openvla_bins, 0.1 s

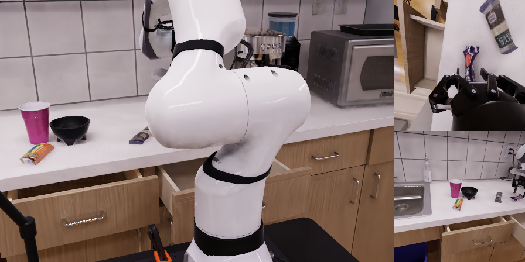R -27 -31 1320, 2 94 33, -61 -25 76, 66. Camera 666, 0 -94 -35

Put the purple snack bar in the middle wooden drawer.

128 132 130 128 128 128 192
